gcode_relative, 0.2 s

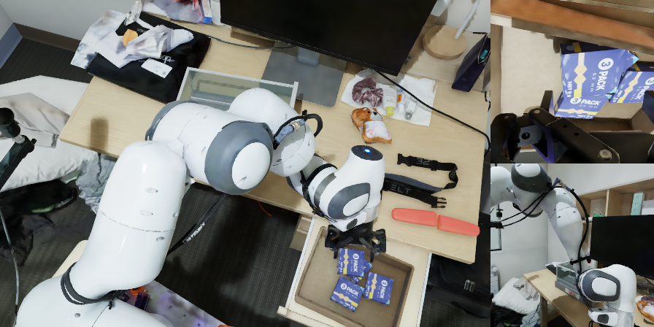R 397 -374 0, -41 -25 -88, 27 -95 14, 88. Camera 49 -212 1122, 39 17 -90, 40 -92 0

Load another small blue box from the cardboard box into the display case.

G91 G1 X-2.0 Y-0.8 Z-8.7 A0.1 B-0.2 C-0.1 S87.5
